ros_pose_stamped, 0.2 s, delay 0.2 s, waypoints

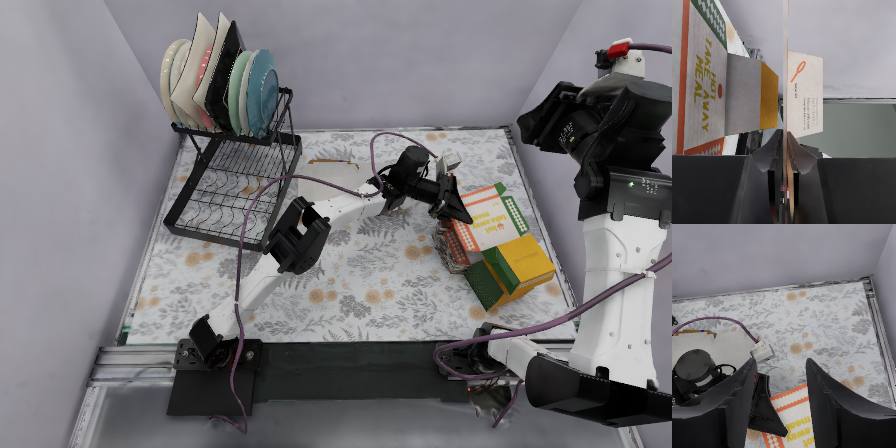R 337 -327 424, 97 6 -23, 2 -98 -18, 38. L 295 -284 157, -27 -95 -15, -19 -10 98, 2. Camera -140 6 849, 52 3 -86, 2 -100 -2
right_pose: {position: {x: 0.3372, y: -0.3270, z: 0.4237}, orientation: {x: -0.783, y: 0.050, z: -0.616, w: 0.075}}
right_gripper: {position: 0.0382}
left_pose: {position: {x: 0.2950, y: -0.2841, z: 0.1573}, orientation: {x: 0.742, y: -0.163, z: -0.039, w: 0.650}}
left_gripper: {position: 0.0018}

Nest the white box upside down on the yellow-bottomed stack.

right_pose: {position: {x: 0.3372, y: -0.3266, z: 0.4241}, orientation: {x: -0.780, y: 0.047, z: -0.620, w: 0.074}}
right_gripper: {position: 0.0378}
left_pose: {position: {x: 0.2963, y: -0.2832, z: 0.1452}, orientation: {x: 0.750, y: -0.159, z: -0.043, w: 0.641}}
left_gripper: {position: 0.0000}
